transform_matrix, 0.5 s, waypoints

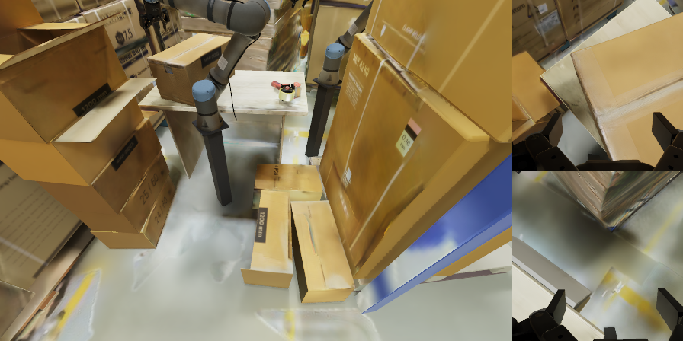R 398 -470 395, 40 0 -92, -6 -100 -3, 88. L 367 543 407, 43 2 -90, 16 -99 6, 88. Camera -1054 850 745, 58 -37 -72, -56 -83 -2
right matrix: 0.916 -0.064 0.397 0.398 -0.071 -0.997 0.003 -0.470 0.395 -0.031 -0.918 0.395; gripper: 0.088
left matrix: 0.888 0.158 0.432 0.367 0.168 -0.986 0.016 0.543 0.429 0.058 -0.902 0.407; gripper: 0.088

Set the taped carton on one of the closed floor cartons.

right matrix: 0.921 -0.309 0.237 0.484 -0.322 -0.947 0.018 -0.299 0.219 -0.093 -0.971 0.355
left matrix: 0.723 0.611 0.322 0.354 0.643 -0.766 0.009 0.566 0.252 0.200 -0.947 0.375
